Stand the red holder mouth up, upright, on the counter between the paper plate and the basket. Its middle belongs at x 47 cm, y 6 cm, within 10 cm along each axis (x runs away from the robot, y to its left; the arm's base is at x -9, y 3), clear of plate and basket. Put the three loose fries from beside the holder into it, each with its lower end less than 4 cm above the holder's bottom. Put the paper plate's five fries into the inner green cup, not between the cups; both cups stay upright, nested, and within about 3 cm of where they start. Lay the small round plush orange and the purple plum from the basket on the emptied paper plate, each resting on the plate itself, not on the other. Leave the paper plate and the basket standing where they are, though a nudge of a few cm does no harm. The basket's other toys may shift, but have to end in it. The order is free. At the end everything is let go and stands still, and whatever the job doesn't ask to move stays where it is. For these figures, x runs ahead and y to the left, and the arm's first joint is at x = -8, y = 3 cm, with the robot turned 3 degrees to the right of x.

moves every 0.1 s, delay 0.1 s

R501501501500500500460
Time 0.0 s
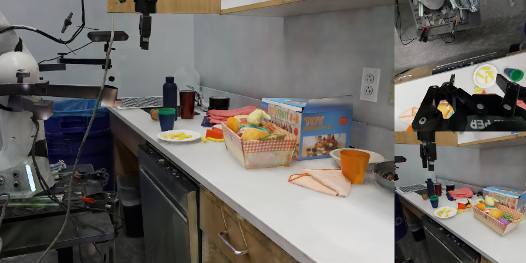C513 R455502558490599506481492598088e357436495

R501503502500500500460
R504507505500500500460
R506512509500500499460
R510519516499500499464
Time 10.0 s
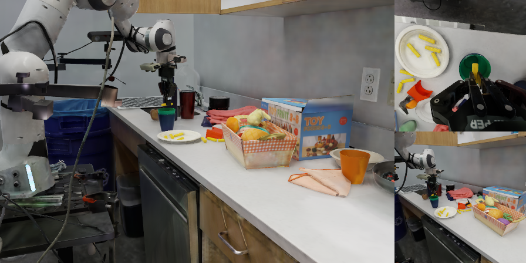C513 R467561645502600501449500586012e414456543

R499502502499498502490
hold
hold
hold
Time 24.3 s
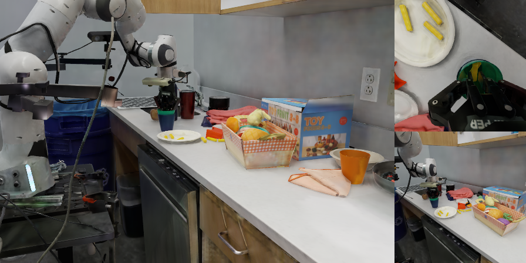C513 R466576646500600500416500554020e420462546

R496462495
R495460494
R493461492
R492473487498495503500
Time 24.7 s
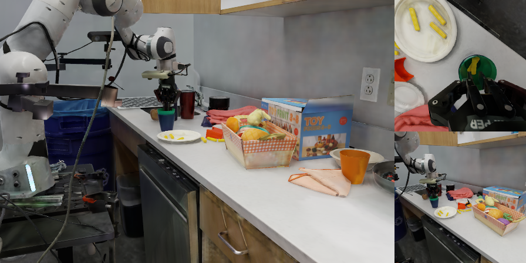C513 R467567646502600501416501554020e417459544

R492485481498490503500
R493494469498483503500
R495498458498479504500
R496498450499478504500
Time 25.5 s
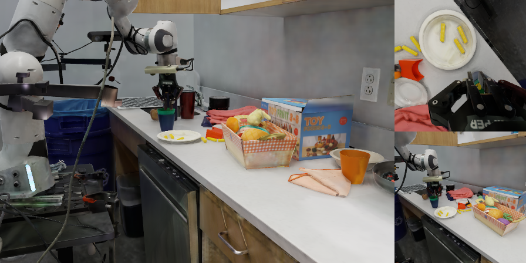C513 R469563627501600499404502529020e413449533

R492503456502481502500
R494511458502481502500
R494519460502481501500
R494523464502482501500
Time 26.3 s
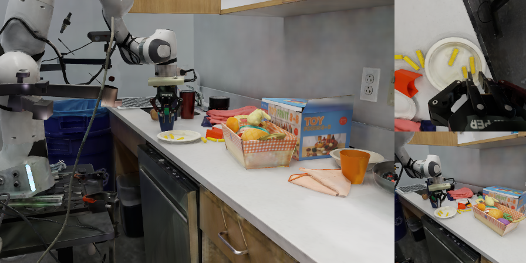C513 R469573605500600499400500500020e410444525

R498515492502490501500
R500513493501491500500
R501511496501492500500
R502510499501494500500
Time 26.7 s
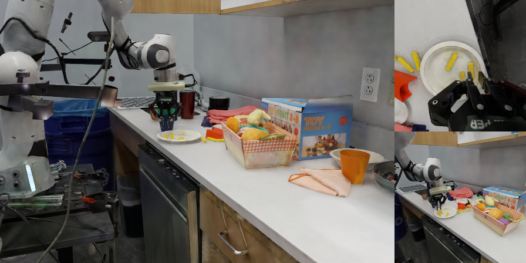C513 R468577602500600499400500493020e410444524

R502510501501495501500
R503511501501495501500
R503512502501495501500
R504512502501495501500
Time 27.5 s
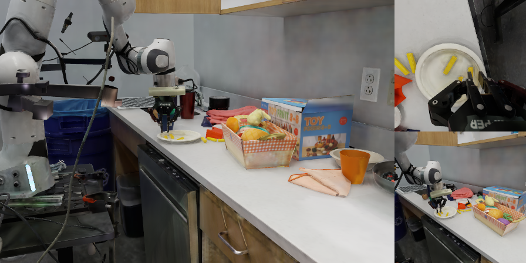C513 R467581601500600499401500490020e412445525

R504503504501497500500
R504503503501497501500
R503503503
R503502503
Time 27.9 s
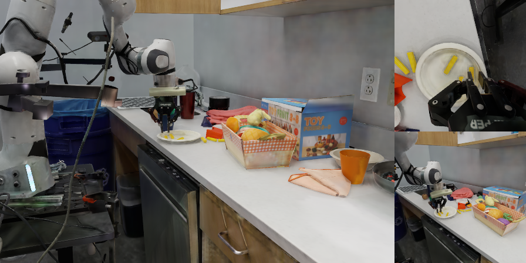C513 R468581601500600499401500488020e412445525

R502501504
R501499505
R500499504
R500499503
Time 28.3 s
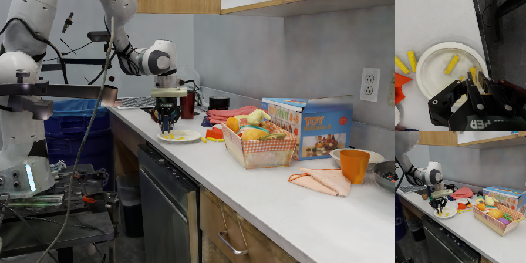C513 R469582601500600500401500487020e413446525

hold
hold
R499500498
R499499498
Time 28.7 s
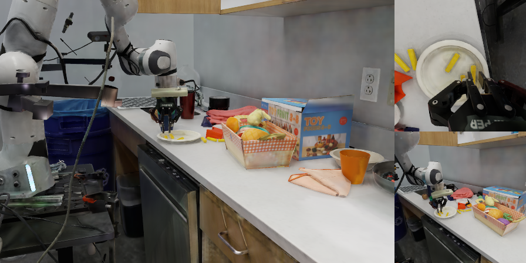C513 R469582602500600500401500487020e414446525

R499499498
R499499498
R498499498
R498499499
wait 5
R501504500
R501510500
R501518500
R501525500
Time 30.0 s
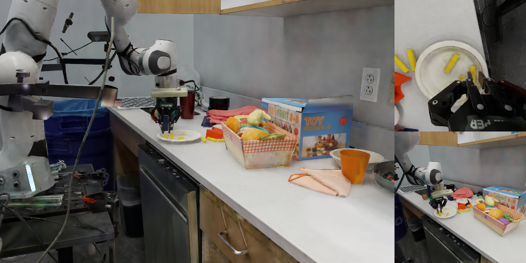C513 R468582602499600500401499487020e414446525

R503523500
R504519502
R505512504501501498500
R505508504501501497500
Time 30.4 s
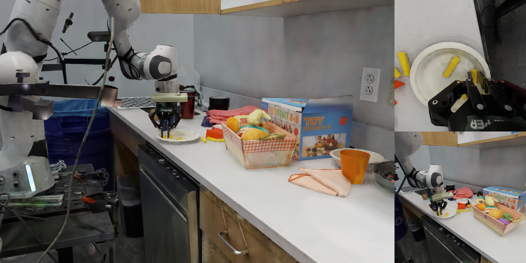C513 R467587601497600499401497486020e416448526

R505506504501501497500
R505505504502501497500
R503505504
R501504502
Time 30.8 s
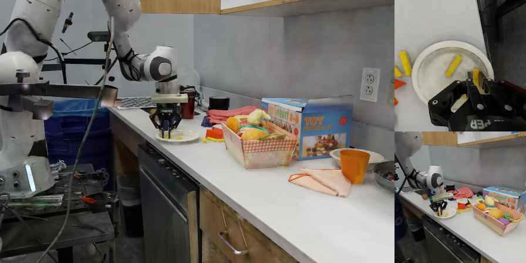C513 R469588601499600500401499486020e417449526

R500503500500501499480
R500501499500500500480
R500499499500500500484
R500499499500500500489
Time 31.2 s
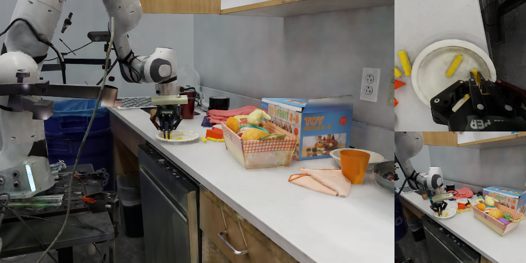C513 R469589602500600500401500487011e417449527

R499493498500500500490
R497488497500500500490
R497471498
R496456499
R494440507497499500490
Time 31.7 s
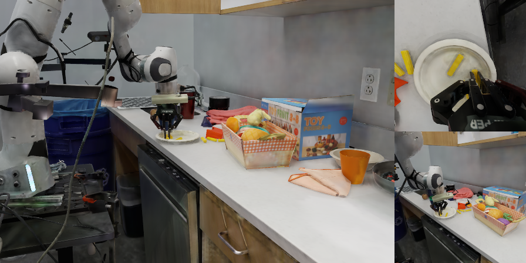C513 R469587602501600501401501487011e416448527

R492429514494498501490
R492430528493497501490
R491436540492497501490
R491455546493498502490
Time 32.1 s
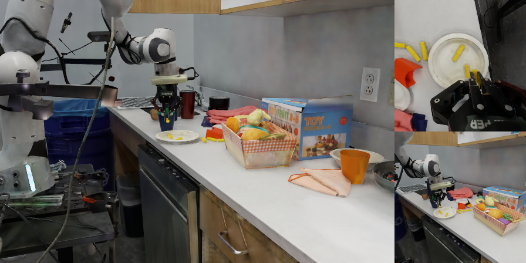C513 R469569608503600497401503486011e409444526

R493473548493499502490
R497488543493499502490
R499499544493499503490
R501503543493500503490
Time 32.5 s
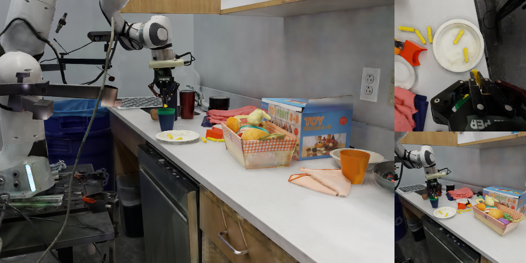C513 R466558623505599491401503483011e410447532

R502503541494500503490
R502502530495500503490
R503501525495500502490
R503499520495500502490
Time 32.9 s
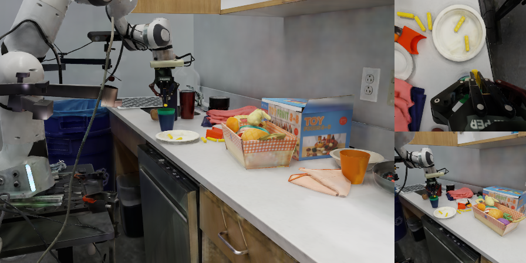C513 R466560632504599487402502482011e414453538

R502497518495500501490
R501497517495500502490
R501497514495500502490
R501497511496500502490
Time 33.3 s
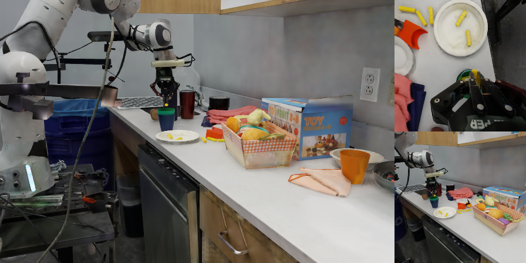C513 R466560637505599484402502482011e416458543

R501497510496500501490
R501497509496500501490
R500496509496500501490
R500496507497500501490
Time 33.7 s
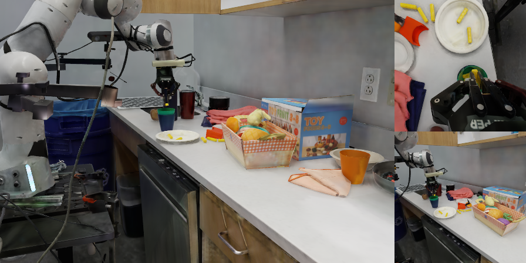C513 R466560640505598482402502481011e417461546

R498496505497500502490
R497496503497500502490
R496495502
R496495501
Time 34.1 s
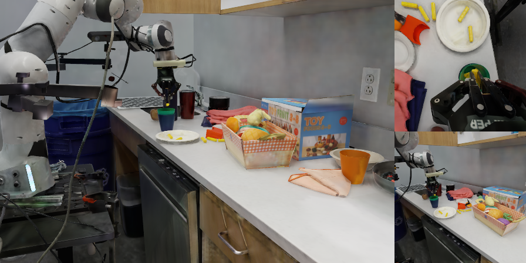C513 R467561642505598481402501482011e418463548

R496494501
R496495501
R496495502
R500500500500500500490
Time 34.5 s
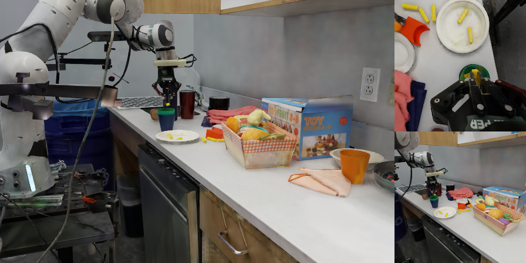C513 R467560641504598480402500482011e418464549

hold
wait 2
R499500500503500501490
R499500501505500501490
R498501502510500502490
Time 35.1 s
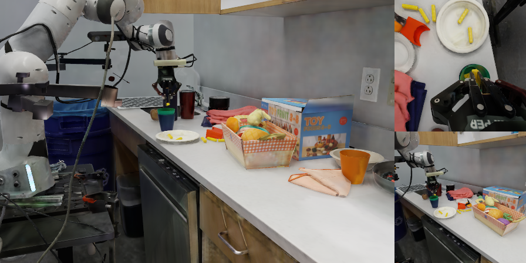C513 R467560641504598480402501482011e418464549

R497501501513500503490
R496509497515500504490
R496516492516499504490
R495525489513499504490
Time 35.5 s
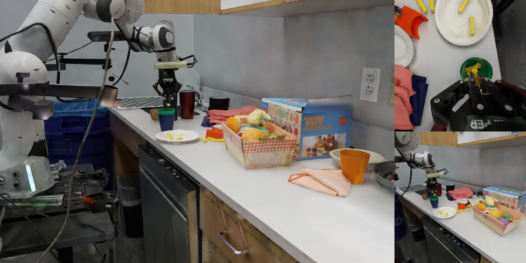C513 R468562645503599490401501483011e419462547

R494532488509499503490
R493527488506498502490
R491524488503498502490
R494514492503498502490
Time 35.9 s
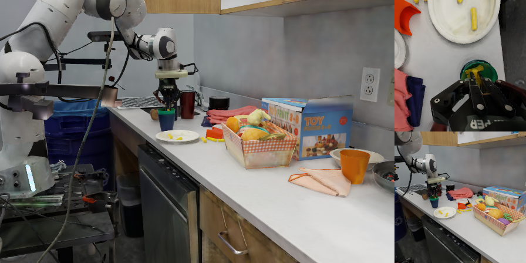C513 R467570644501600498401500483011e421461544

R498506494503499501490
R501502495503499501514
R501501495503499501511
R501502495503499501511
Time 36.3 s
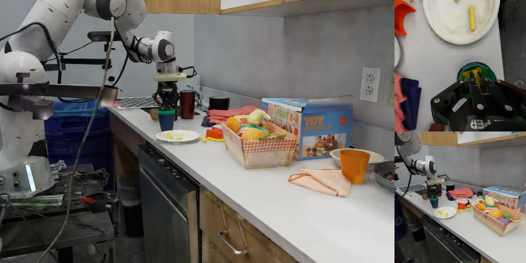C513 R466572644500600498401500483016e421461544

R501502495503499501500
R499496494
R497488495
R495473495
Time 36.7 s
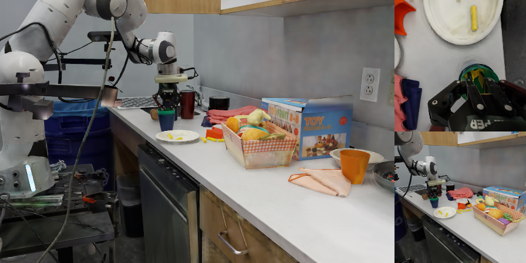C513 R467573643500600500402500483022e421461543

R494461495
R495458483499498500500
R497460471498497500500
R500474457498496500509
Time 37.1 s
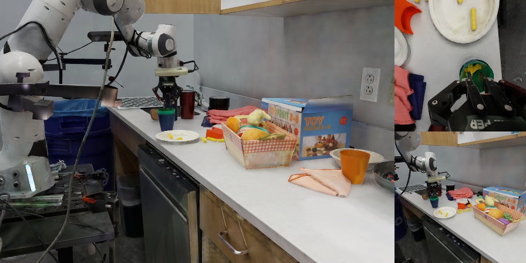C513 R468563642500600502402501481022e419456539

R501487448498496501509
R499496456498497501506
R498508459499497500500
R498516462500497500500
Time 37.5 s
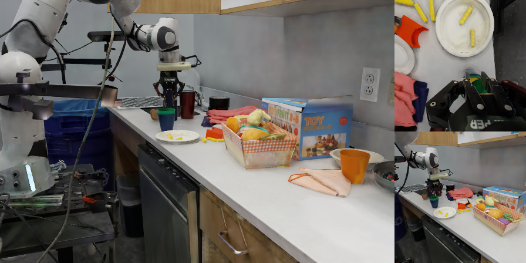C513 R470560631500600500402500479031e416451533

R497520464500497500500
R499526465500497500500
R500527469500497500500
R500526473500497499500
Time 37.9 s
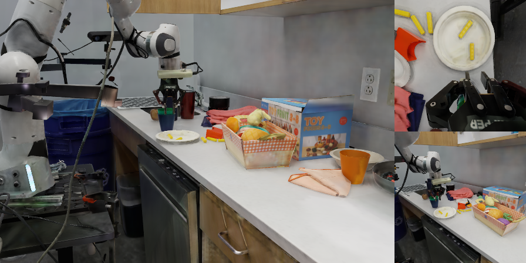C513 R471567621499600500403499476031e416449530

R501521478
R501518484
R502515488
R502513492500498498500
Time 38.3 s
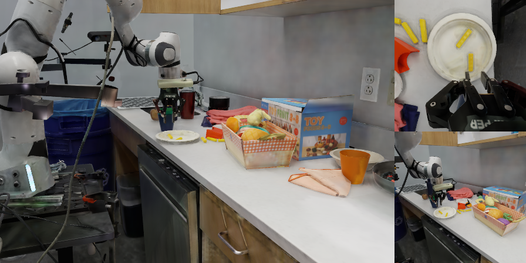C513 R470575615498600501403498475031e417449528

R503511494500497498500
R504511495
R504511496
R504511497
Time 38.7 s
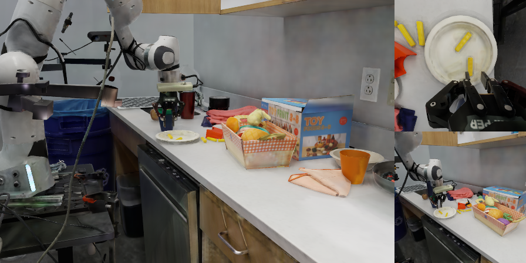C513 R470578613499600501404499474031e417449528

R504511499
R504511500
R504508501
R504506501
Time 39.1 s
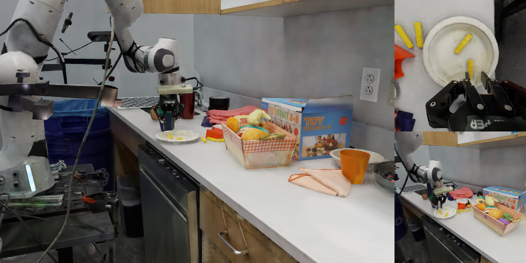C513 R470580612499600501404499473031e418450528

R504504501
R504503501
R504503501
R504503501
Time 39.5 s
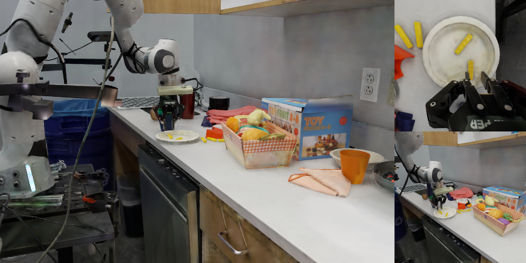C513 R471581612499600501404500473031e418450528

R502502502
R502501502
R501500502
R501499502
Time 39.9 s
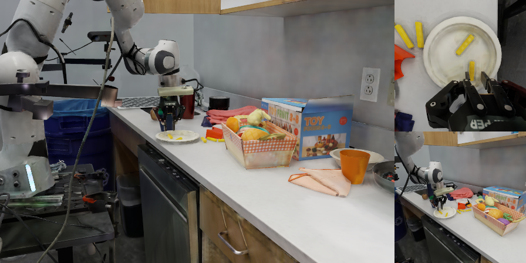C513 R471582612500600501404500472031e419450528

R501499502
R501499502
hold
hold
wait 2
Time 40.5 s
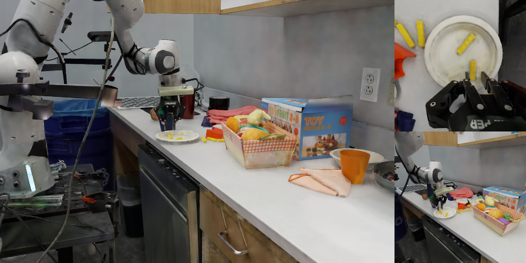C513 R471582612500600501404500472031e419451529

hold
R500505500
R501511500
R501518500
R501524501
R501519502
